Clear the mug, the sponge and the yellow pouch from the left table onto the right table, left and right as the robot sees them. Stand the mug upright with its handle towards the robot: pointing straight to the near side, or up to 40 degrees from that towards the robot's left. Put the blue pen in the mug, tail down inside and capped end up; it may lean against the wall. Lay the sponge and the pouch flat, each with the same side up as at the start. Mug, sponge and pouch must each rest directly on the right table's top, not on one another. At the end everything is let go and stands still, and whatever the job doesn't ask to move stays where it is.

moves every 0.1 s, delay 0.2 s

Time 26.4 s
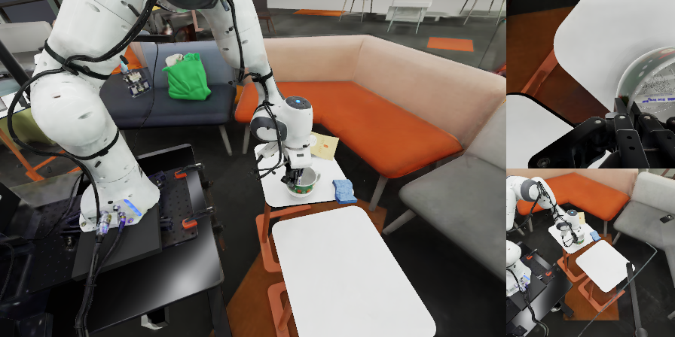C544 R527667395501600500565499576006e461509397

R499457496
R504445488500492499495
R510436482501485498495
R513444474503475497495
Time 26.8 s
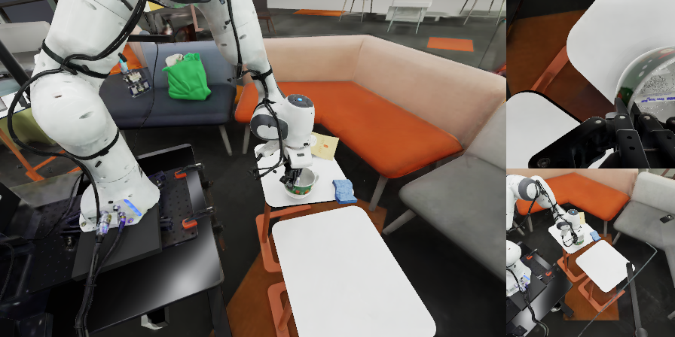C544 R524663392497600499564502577006e460506396

R515455468504467497495
R516468462504463498495
R517478460504461498495
R519483461504461498495
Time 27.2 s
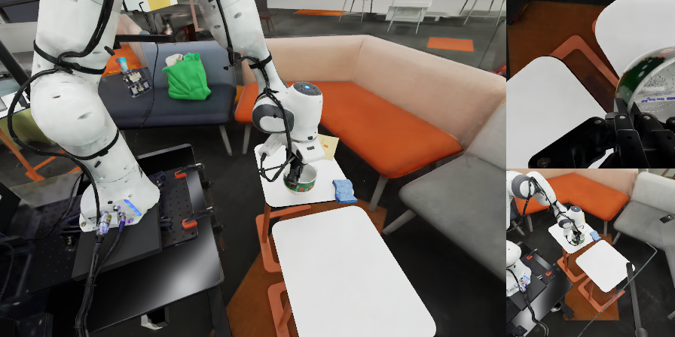C544 R526652382496600499543503590006e456497389

R521485462504460497495
R523484463504460497495
R526484463505460497495
R529483463505459497495
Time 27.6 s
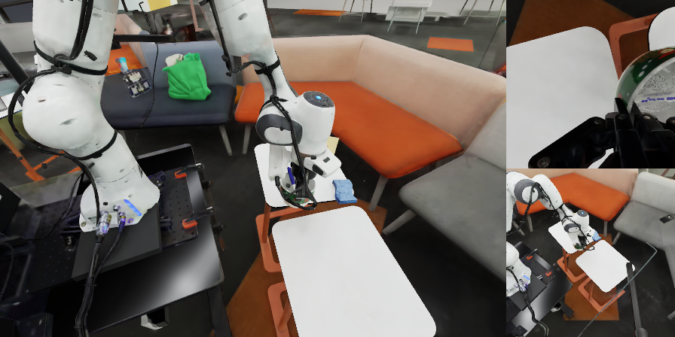C544 R526651367494600499505501600006e459496377

R530483461504459497495
R531483460504459496495
R531484459504459496495
R531486459504458497495
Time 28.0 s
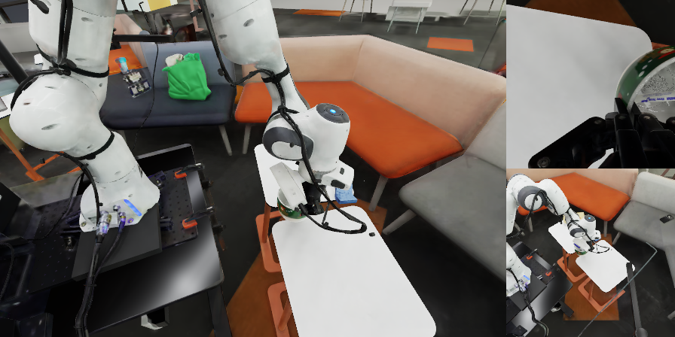C544 R529651352492600500464497593006e461496366

R532487458503458497495
R533489457503458497495
R534491456503458497495
R534492455503458497495
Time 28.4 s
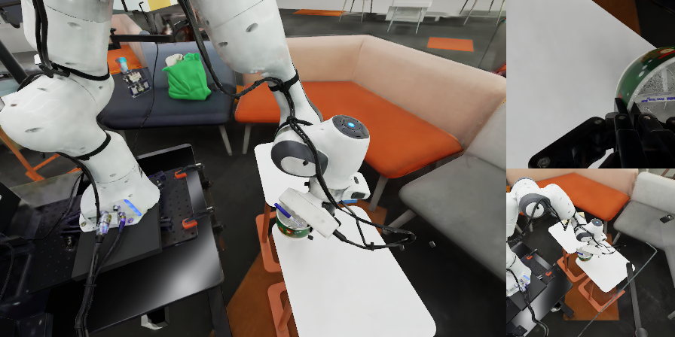C544 R531649338491600501429493570006e462496356

R534493454502458497495e506514473
R535493453502458497495e506515473
R535493454502457497495
R536494454502457497495
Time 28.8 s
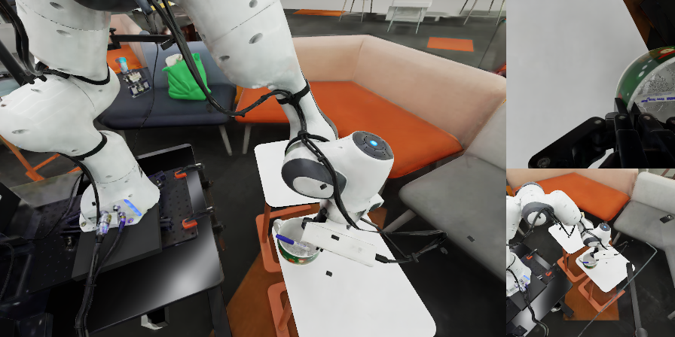C544 R534648322490599500407490535006e463499346

R536494453503457497495
R534498456502458497495
R534502460502459497495
R532512468502468497495
